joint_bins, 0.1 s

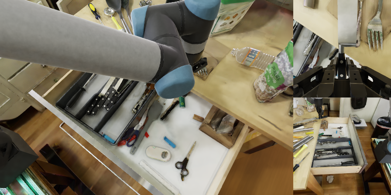R joints -219 -57 89 -124 -89 -78, 609 -316 284, 4 0 -100, 62 -78 3, 16. Camera 241 -459 833, 35 29 -89, 65 -76 0

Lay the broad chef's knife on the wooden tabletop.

127 137 112 135 127 128 0
